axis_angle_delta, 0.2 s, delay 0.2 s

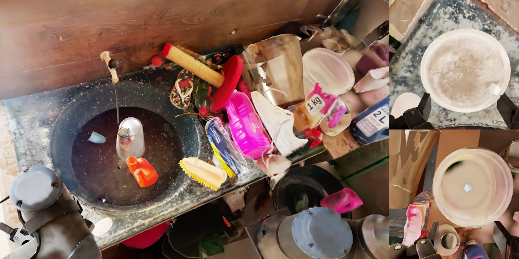R 403 -733 481, 16 -6 -99, 16 -98 9, 64. L 290 222 188, -1 0 -100, 79 62 -1, 78. Camera 105 131 982, 35 -37 -86, -42 -88 21

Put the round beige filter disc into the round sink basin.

right gripper: 6.4
left position: 1.6 -0.8 2.3; rotation: 0.47 -0.88 0.08 0.3; gripper: 7.0
